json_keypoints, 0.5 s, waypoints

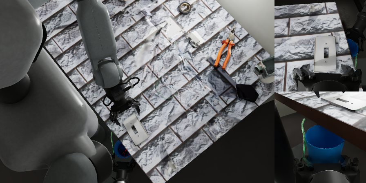R 86 -198 -116, 54 61 -58, 75 -66 0, 79. L 178 -128 14, -7 -53 -84, -99 14 0, 89. Camera 106 -268 1149, 15 18 -97, 78 -63 0
{"right": {"points": [21.5, -271.9, -46.5, 48.6, -166.1, -116.4, 122.8, -230.9, -116.3]}, "left": {"points": [186.7, -64.5, 115.4, 123.7, -120.9, 14.3, 231.7, -135.7, 14.0]}}

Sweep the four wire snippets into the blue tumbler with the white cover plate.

{"right": {"points": [21.2, -271.3, -46.1, 63.5, -178.7, -116.1, 107.3, -217.0, -116.0]}, "left": {"points": [189.5, -53.9, 191.0, 126.5, -110.1, 89.8, 234.9, -124.8, 89.6]}}
